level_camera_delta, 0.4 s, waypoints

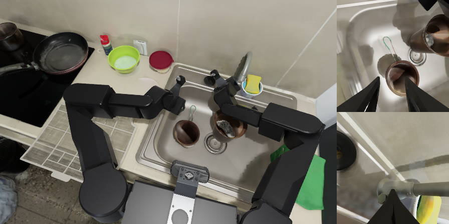R 295 794 574, 39 52 76, 68 -72 15, 0. L 47 735 414, 45 85 25, 76 -22 -61, 39. Base. Camera 860, 0 88 47, 100 0 0

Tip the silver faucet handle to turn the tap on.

R496507499498499500500 L500500500500500500501 B500500500
